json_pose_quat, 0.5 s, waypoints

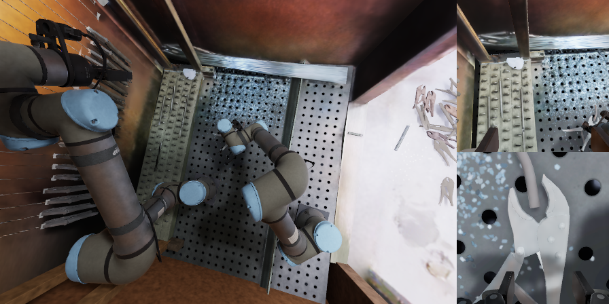R 359 263 33, -2 -1 -100, -60 -80 2, 59. L 370 546 718, 48 0 -88, 2 -100 1, 87. Camera 186 61 1165, 7 17 -98, 27 -95 -14
{"right": {"position": [0.359, 0.263, 0.033], "rotation": [0.010, 0.949, -0.314, -0.009], "gripper": 0.059}, "left": {"position": [0.370, 0.546, 0.718], "rotation": [0.001, 0.969, 0.010, 0.247], "gripper": 0.087}}

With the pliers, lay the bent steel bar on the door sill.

{"right": {"position": [0.372, 0.265, 0.017], "rotation": [0.009, 0.951, -0.308, -0.009], "gripper": 0.088}}
